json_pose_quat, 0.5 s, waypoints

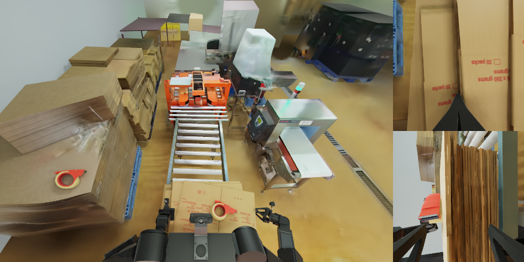R 235 -424 973, 45 87 -21, -1 -23 -97, 77. L 259 185 965, 59 -11 -80, -7 -99 8, 0. Camera -73 45 2155, 67 -4 -74, -2 -100 3
{"right": {"position": [0.235, -0.424, 0.973], "rotation": [0.604, -0.763, 0.147, -0.179], "gripper": 0.077}, "left": {"position": [0.259, 0.185, 0.965], "rotation": [0.051, 0.948, -0.022, 0.312], "gripper": 0.000}}

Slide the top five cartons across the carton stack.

{"right": {"position": [0.236, -0.424, 0.973], "rotation": [0.598, -0.766, 0.148, -0.182]}, "left": {"position": [0.252, 0.152, 0.961], "rotation": [0.071, 0.952, -0.034, 0.296]}}
